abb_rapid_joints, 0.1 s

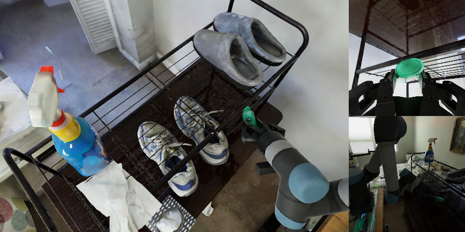R joints -211 -51 139 -232 -90 180, 530 -167 195, 69 -42 -59, 52 85 1, 34. Camera 460 238 866, 34 -30 -89, -65 -76 1
MoveAbsJ [-211.4,-51.1,139.1,-232.0,-89.9,180.4], vmax, fine, tool0;
g_MoveTo 34.3;

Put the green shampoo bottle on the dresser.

MoveAbsJ [-203.4,-46.5,136.9,-230.6,-114.0,199.2], vmax, fine, tool0;
g_MoveTo 0.2;
